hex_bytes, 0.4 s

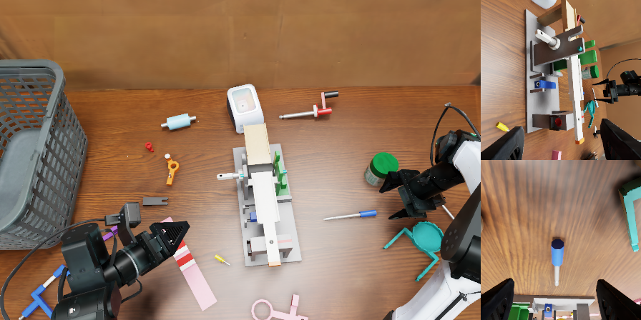R 366 794 307, -41 91 -5, 14 0 -99, 68. L -137 663 196, 63 45 63, 54 -84 5, 60. Camera 866, -1 88 48, 100 1 0

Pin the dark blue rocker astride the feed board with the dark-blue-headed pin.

7FB7FC7FA80A7FA80553C800800800800800800652
